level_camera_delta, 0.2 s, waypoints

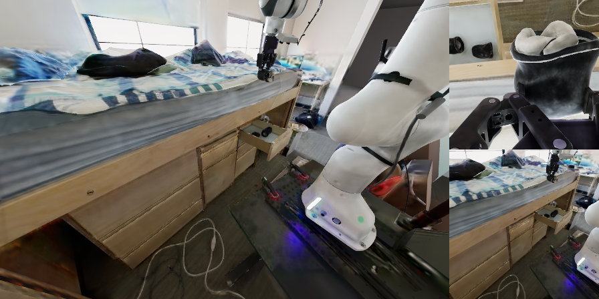R 216 117 869, -4 100 5, -74 1 -67, 56. Camera 111, 2 59 81, 100 -4 0

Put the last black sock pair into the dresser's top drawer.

R528533500503497501460
